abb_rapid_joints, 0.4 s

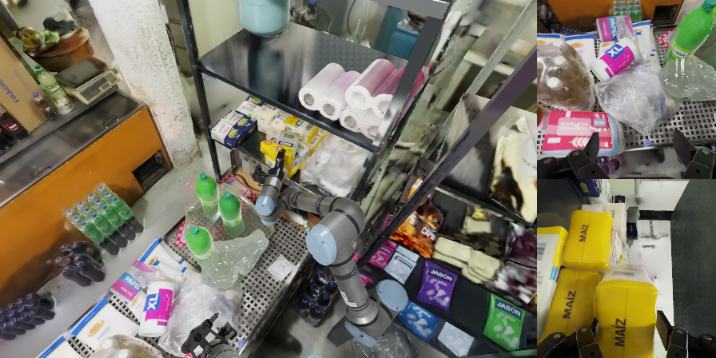R joints 82 -52 91 -214 -148 -85, 697 -440 334, 41 -91 -5, 2 -5 100, 65. L joints 72 -127 112 -103 -81 -15, 374 313 418, 49 1 -87, -1 -100 -1, 87. Camera 178 274 1341, 38 -45 -81, -76 -65 0
T_ROB_R: MoveAbsJ [82.1,-51.9,91.3,-213.7,-148.3,-85.2], vmax, fine, tool0;
T_ROB_R: g_MoveTo 65.1;
T_ROB_L: MoveAbsJ [71.9,-126.9,112.0,-103.1,-81.0,-15.4], vmax, fine, tool0;
T_ROB_L: g_MoveTo 87.5;

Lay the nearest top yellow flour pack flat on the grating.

T_ROB_R: MoveAbsJ [84.2,-55.8,94.6,-211.9,-148.9,-84.5], vmax, fine, tool0;
T_ROB_R: g_MoveTo 24.8;
T_ROB_L: g_MoveTo 87.6;
